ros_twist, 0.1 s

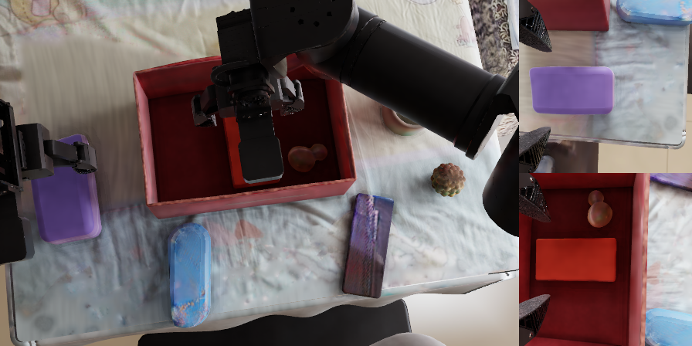R 463 3 77, 0 1 -100, -2 100 1, 91. L 410 280 115, 0 0 -100, -3 100 0, 92. Camera 200 24 1014, 19 -3 -98, -14 -99 0

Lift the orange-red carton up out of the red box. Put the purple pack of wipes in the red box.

right_twist: {linear: {x: -0.004, y: -0.008, z: -0.123}, angular: {x: -0.03, y: 0.01, z: 0.00}}
right_gripper: {position: 0.092}
left_twist: {linear: {x: -0.025, y: 0.003, z: -0.172}, angular: {x: 0.00, y: 0.04, z: -0.01}}
left_gripper: {position: 0.092}
